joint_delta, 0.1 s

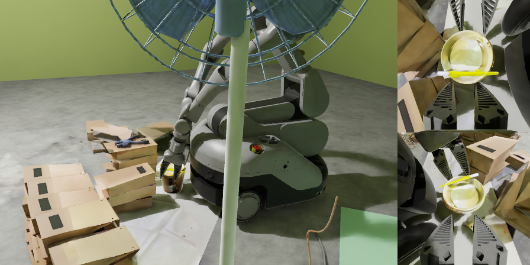R joints -38 -67 -70 -87 40 -5 11, 343 -268 120, 33 39 -86, 76 -65 0, 62. L joints -6 -12 137 -36 -38 12 -19, 441 -131 111, 18 -28 -94, -86 43 -29, 61. Camera 862 1410 936, -33 -88 -34, -93 36 0

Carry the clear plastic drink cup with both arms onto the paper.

R505505501500498498502499 L515511444496559517489501
